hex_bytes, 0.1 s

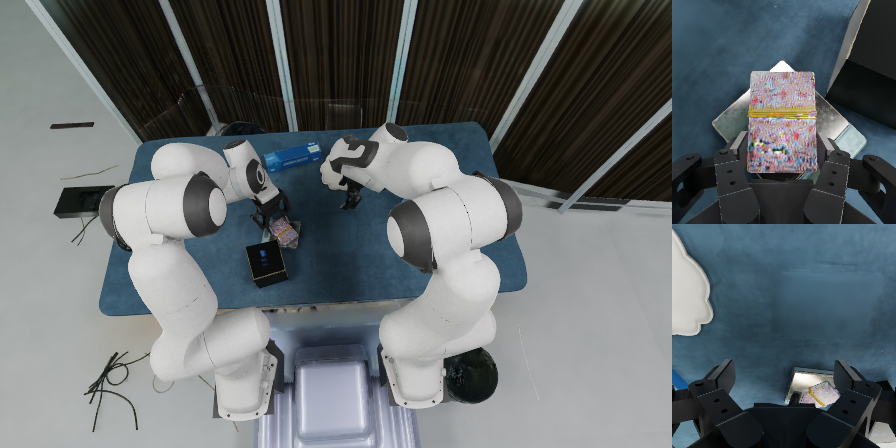R 10 1041 649, -42 91 -3, 7 0 -100, 85. L -211 1134 591, 28 90 -33, -76 0 -64, 55. Camera 1181, -1 89 46, 100 1 0

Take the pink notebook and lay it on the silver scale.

8008008008008008000007F17FF81F800800800D2A
